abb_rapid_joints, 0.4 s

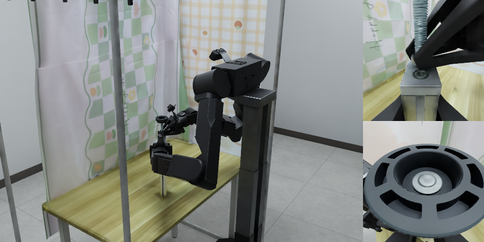R joints -17 3 65 -113 -14 -10 50, 275 185 323, 44 81 -39, 88 -48 0, 18. L joints -22 -37 -1 104 24 -45 15, 274 188 266, 56 -83 0, -83 -56 0, 30. Camera -742 1464 979, 54 -77 -34, -82 -58 0
T_ROB_R: MoveAbsJ [-17.1,3.1,65.5,-113.0,-14.0,-9.6,49.9], vmax, fine, tool0;
T_ROB_R: g_MoveTo 18.5;
T_ROB_L: MoveAbsJ [-21.8,-36.9,-0.8,104.4,23.7,-44.9,15.1], vmax, fine, tool0;
T_ROB_L: g_MoveTo 30.2;

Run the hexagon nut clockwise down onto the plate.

T_ROB_R: MoveAbsJ [-7.8,-4.8,68.3,-110.5,6.2,-24.4,54.2], vmax, fine, tool0;
T_ROB_R: g_MoveTo 14.6;
T_ROB_L: MoveAbsJ [-21.6,-37.3,-1.1,104.4,24.1,-45.3,14.8], vmax, fine, tool0;
T_ROB_L: g_MoveTo 0.0;
